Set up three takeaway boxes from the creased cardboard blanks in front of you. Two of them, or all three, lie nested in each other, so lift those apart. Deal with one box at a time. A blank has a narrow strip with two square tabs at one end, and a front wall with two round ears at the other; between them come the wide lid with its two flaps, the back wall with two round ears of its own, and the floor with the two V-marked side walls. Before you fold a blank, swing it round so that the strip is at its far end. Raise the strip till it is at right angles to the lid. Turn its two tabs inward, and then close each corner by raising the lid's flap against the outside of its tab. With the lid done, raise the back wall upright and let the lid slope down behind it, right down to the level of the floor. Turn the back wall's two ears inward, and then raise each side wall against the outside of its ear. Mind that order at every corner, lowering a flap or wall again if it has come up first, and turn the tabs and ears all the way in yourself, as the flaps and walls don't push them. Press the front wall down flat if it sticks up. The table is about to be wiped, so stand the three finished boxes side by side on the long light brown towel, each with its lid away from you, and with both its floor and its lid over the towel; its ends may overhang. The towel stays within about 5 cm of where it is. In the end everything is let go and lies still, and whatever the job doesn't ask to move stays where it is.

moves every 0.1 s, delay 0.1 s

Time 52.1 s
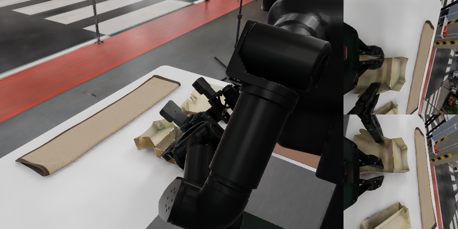C532 R515676493438576522550516585028e626605523 L497674465450575543549484585002e521613352

L501502499
R505486498
R512473496
R512473495
R511473495
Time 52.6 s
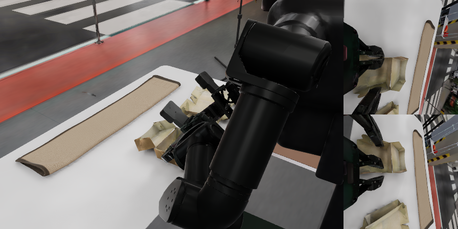C532 R517669493438575522550516585028e627603525 L498675465450576543549484585002e521613352

R512470495
R511467495
R511467495
R505470507495499501512 L493492503
R498472519491499501512 L485485505
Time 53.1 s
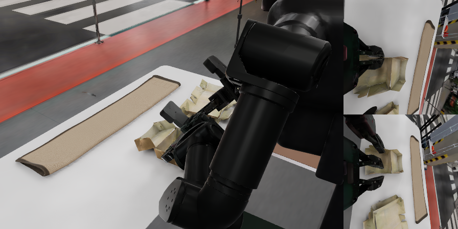C532 R523654490438577518549519585030e631596530 L498675465451577542550485585002e520612352

R495477526494501502510e509473518 L482482507
R495486515e506489506 L475483501
R501498503 L470483496
R502501499 L463481494
R501502503502499499500 L463484494
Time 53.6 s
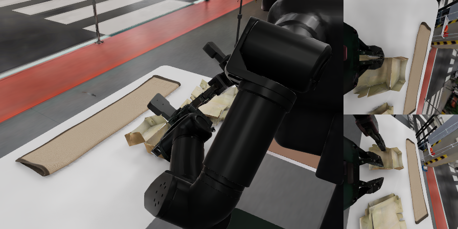C532 R522648497437576515549525583040e633589535 L488668465452577542550484585002e515609352

R502504508504499498500 L462487493
R502505511504500497500 L461488492500500502499
R503507514506499496500 L460491492
R504508518508498495500 L460494491500501501499
R504509520508498495500 L459495490
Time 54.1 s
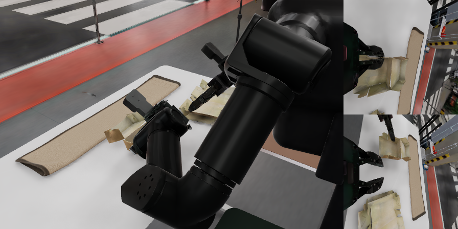C532 R523650502441578520548514586040e632588536 L470664461452576543551484584002e507602349

R502506513505499497500 L471495493e496494496
R503507513505499497500 L472495494500500502499e497495497
R505509516507499495500 L469497493501502500499
R505510520509499495500 L460496489
R502506512505499497500 L470495492
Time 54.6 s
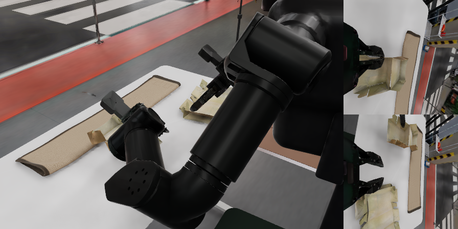C532 R525654511446579528547500588040e631587538 L454663457453576545553484583002e503598347

R503506511505499497500 L473496494
R504508516507498496500 L469497493500501501499
R504510519508498495500 L459495489
R502506513505499496500 L471495493
R502506512505499497496 L472495493500501501499
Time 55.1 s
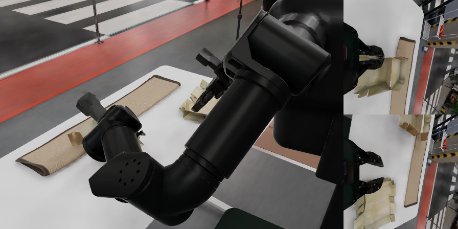C532 R526657517450579535544489589040e629587538 L442662454453576545553484583002e500594347

R503508515507499496500 L468496493
R505510518508499495500 L458495488
R502506511505499497500 L472495493
R503506512505499497500 L472495495500501501499
R504507515506498496500 L468497496
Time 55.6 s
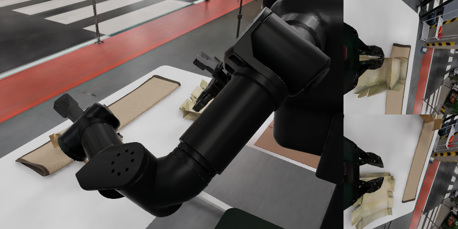C532 R528660524454578542541477588037e627588538 L428661451455576546556484581002e495591351

R504508517507498495500 L459495493
R502505510504499497500 L463498506
R500502503 L466502517
L472502522
L479501514
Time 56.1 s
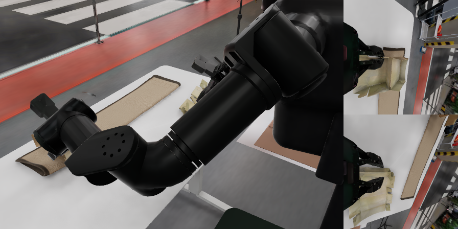C532 R528662529456577546539470587037e626588539 L411662455454576546556484581002e490589361

L482502511
L485504510
L487504509
Re501504497 L489503507
Re501504497 L490502506
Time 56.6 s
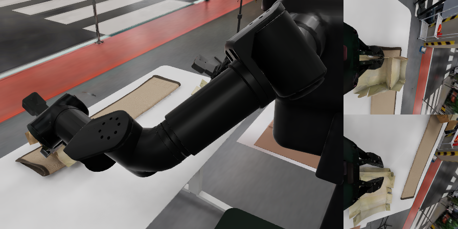C532 R529662528456577546538470587037e626588539 L405665459454576546556484582002e488589370

L492501506
L492500505
L492500505
L492500505
L494500504
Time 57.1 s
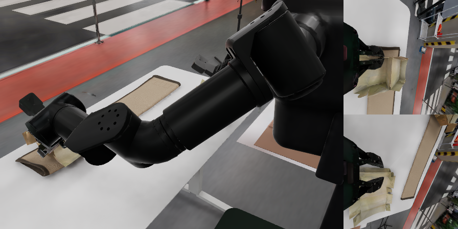C532 R529662529456577546538470587037e626589538 L402666461454576546556484582002e487588375

L496499502
L498498501
L498498501
L498498501
L498498501
L499499501
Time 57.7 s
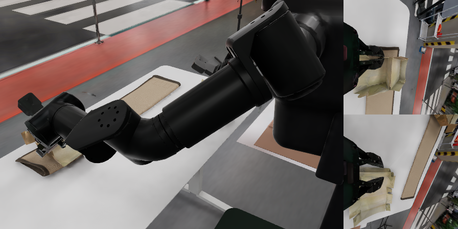C532 R529662529456577546538470587037e626589538 L401666461454576546556484582002e486588377

hold
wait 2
L500505500
L500510500
L501512500
L502512499
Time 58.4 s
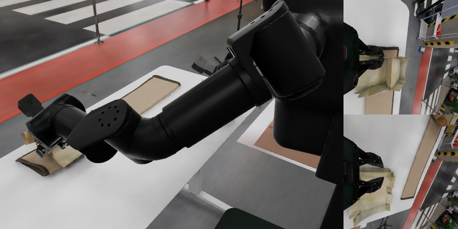C532 R529662529456577546538470587037e626589538 L400668462453575546556484581002e487588377

L501507499
L501504499
L501501499500500500527
L501501500500500500527
L501501499500500500522
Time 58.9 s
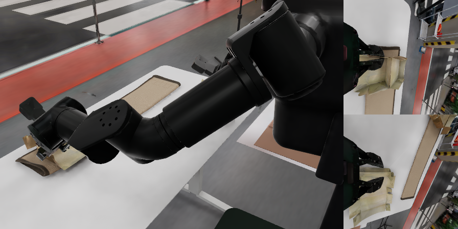C532 R529662529456577546538470587037e626589538 L401670462454575547556484581019e487589378

L500501499500500500509
hold
hold
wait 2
L505487493
L511473487
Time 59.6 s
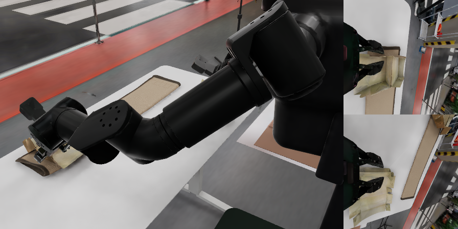C532 R529662529456577546538470587037e626589538 L402669461454576546556485582027e487588375

L517465483
L522466484
L527468479500501500509
L531468476500501500509
L534477482501501499506
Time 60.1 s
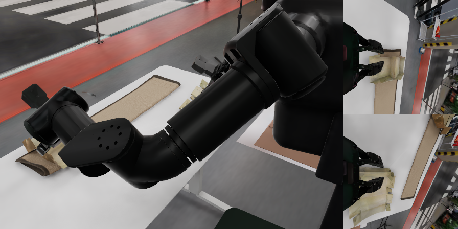C532 R529662529456577546538470587037e626589538 L412652450453576546555485582033e490586357

L536486490501501497500
L528493496501501497500e510504485
L526499502502501497492e510508491
L532505508503500495492
L536507511503500494493
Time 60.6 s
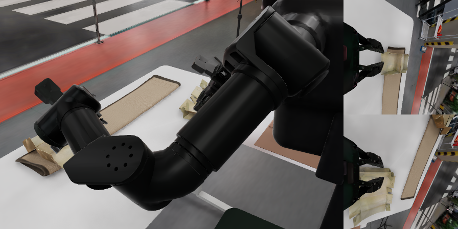C532 R529662529456577546538470587037e626589538 L427649449458577548555479581030e494587347

L535506510503500495488
L536506510503500495490
L535507509503501494493
L535507509503501494489
L534506508503500495490
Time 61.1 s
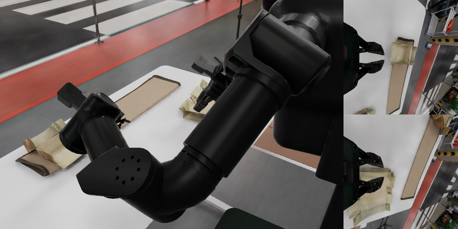C532 R529662529456577546538470587037e626589538 L442651453464578552553471580018e498590344

L534506509503500495493
L522504505502500496500
L517503505502500497490
L516502505502500497490
L519503506501500497494
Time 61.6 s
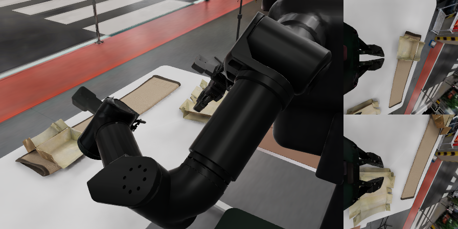C532 R529662529456577546538470587037e626589538 L454653456469578555550464579003e502592342

L515502505501500498500
L513501505502501498500
L511502503
L509501503501500498500
L509501503
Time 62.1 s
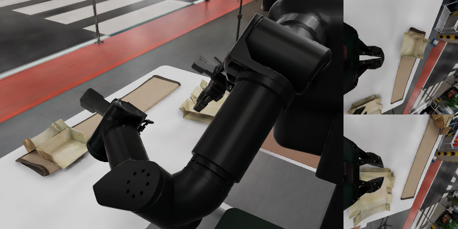C532 R529662529456577546538470587037e626589538 L460654458471577556549461578000e503594342

L509501503
L509501503501500498500
L506501502
L503500502
L502499502
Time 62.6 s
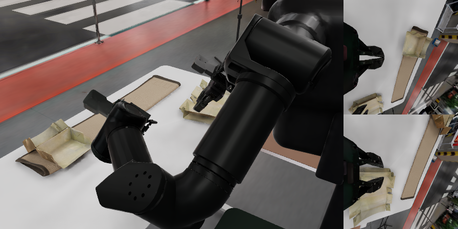C532 R529662529456577546538470587037e626589538 L462655458473578557548460578000e504594342

L502499502
L501499501
L501499501
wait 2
R503513503
R505525505
R509533505
R509533505
R510520511
